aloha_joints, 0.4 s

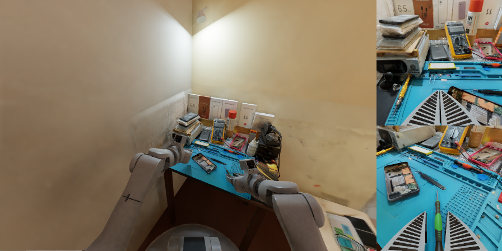R joints -91 2 -1 -138 -22 -65 28, 363 -192 22, 75 15 -64, 20 -98 0, 34. L joints 67 4 17 -118 0 61 -10, 489 16 77, 77 -36 -52, -42 -91 0, 0. Base. Camera -121 25 599, 87 0 -50, 0 -100 0
[1.171, 0.072, 0.298, -2.059, 0.003, 1.060, -0.166, 0.00, -1.593, 0.037, -0.013, -2.416, -0.386, -1.130, 0.482, 0.28, 0.000, 0.000, 0.000]

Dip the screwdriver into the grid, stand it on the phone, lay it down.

[1.171, 0.072, 0.298, -2.059, 0.003, 1.060, -0.166, 0.00, -1.593, 0.031, -0.014, -2.468, -0.392, -1.160, 0.496, 0.30, 0.000, 0.000, 0.000]
